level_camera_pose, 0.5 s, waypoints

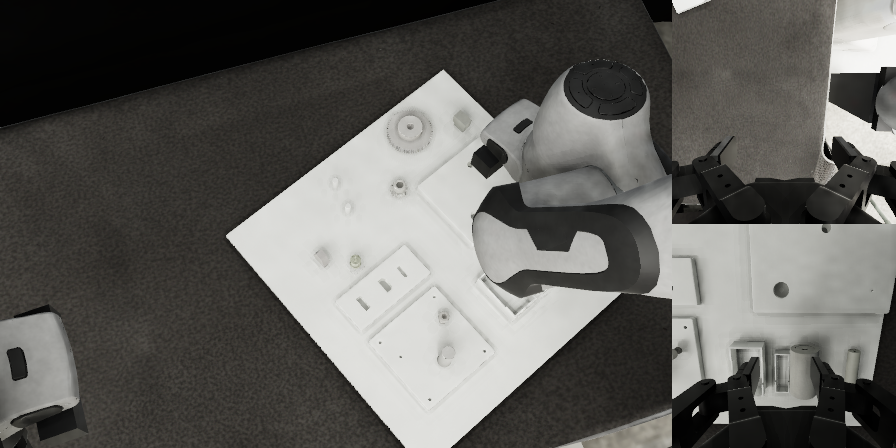R 230 954 353, 1 100 -3, 76 2 65, 46. L -253 723 87, 3 100 -2, 33 -3 -94, 85. Camera 1033, 0 93 36, 100 0 0
R557739338501600497576502565046 L437681272503600498533497406085

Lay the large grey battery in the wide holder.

R566740337500600500575500566046
